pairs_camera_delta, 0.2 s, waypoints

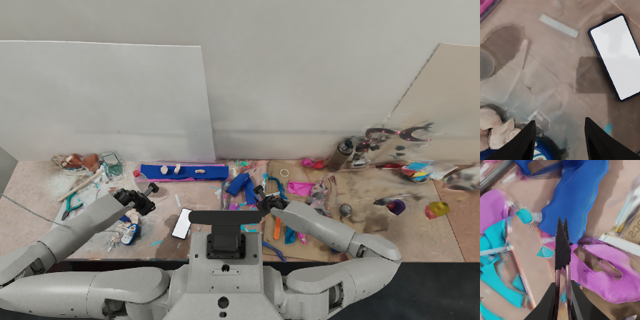R 108 227 1439, -28 12 95, 81 -50 30, 13. L -424 217 1351, 22 28 93, 74 57 -35, 42. Camera 1436, 1 -52 -85

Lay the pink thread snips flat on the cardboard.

R: position x=+37 y=+9 z=+1 rotation rx=-0.6 ry=+4.0 rz=+6.4 grip=-6 | L: position x=+0 y=+0 z=+1 rotation rx=-0.2 ry=-0.1 rz=+0.9 grip=+1
